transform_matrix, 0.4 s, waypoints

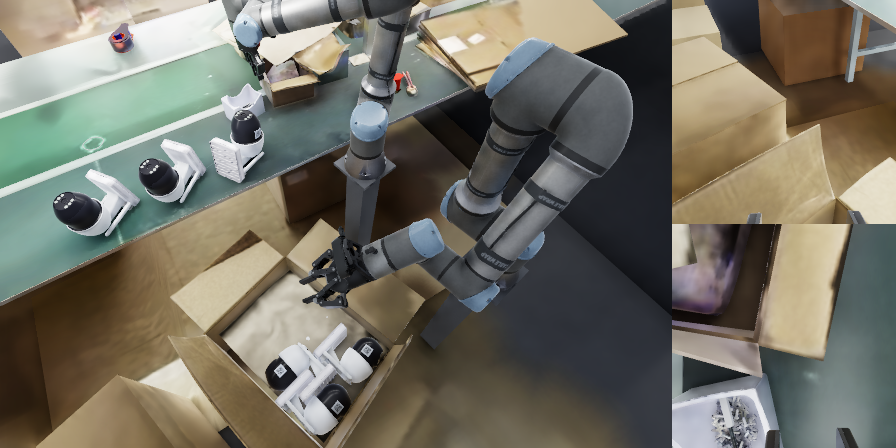R 122 -712 201, -11 -3 -99, 15 99 -4, 30. L 503 36 210, 74 -42 -52, -50 -87 0, 44. Camera 656 313 995, -35 -40 -85, -75 66 0
right matrix: -0.983 0.146 -0.114 0.122 0.150 0.988 -0.025 -0.712 0.109 -0.042 -0.993 0.201; gripper: 0.030
left matrix: 0.449 -0.497 0.743 0.503 -0.261 -0.868 -0.423 0.036 0.855 -0.004 -0.519 0.210; gripper: 0.044

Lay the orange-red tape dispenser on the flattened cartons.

right matrix: -0.970 0.228 -0.083 0.008 0.230 0.973 -0.017 -0.610 0.077 -0.036 -0.996 0.218; gripper: 0.039
left matrix: 0.448 -0.497 0.743 0.503 -0.262 -0.868 -0.422 0.036 0.855 -0.005 -0.519 0.210
